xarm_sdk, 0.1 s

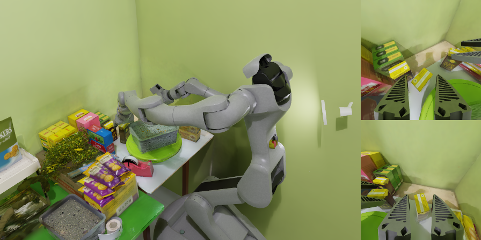R 761 -163 143, 79 16 -59, 20 -98 0, 79. L 761 14 120, 50 -34 -80, -55 -83 0, 93. Camera -368 1018 1163, 48 -67 -56, -81 -58 0
right.set_servo_cartesian([760.9, -162.9, 143.2, -179.9, -53.8, 11.4])
right.set_gripper_position(562)
left.set_servo_cartesian([761.4, 14.4, 120.0, 179.7, -37.0, -33.5])
left.set_gripper_position(660)

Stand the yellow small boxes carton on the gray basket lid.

right.set_servo_cartesian([760.9, -163.0, 143.2, -180.1, -53.8, 11.6])
right.set_gripper_position(565)
left.set_servo_cartesian([761.4, 14.2, 117.1, 179.7, -37.0, -33.4])
left.set_gripper_position(626)
